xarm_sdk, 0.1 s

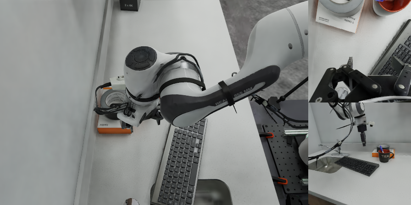R 675 -35 131, 0 -9 -100, -97 -25 2, 83. Camera 665 405 865, -3 -59 -81, -100 5 0
arm.set_servo_cartesian([675.2, -34.5, 130.9, 179.0, -5.0, -75.3])
arm.set_gripper_position(850)

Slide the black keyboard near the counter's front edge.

arm.set_servo_cartesian([658.8, -0.1, 127.1, 176.5, -3.2, -85.4])
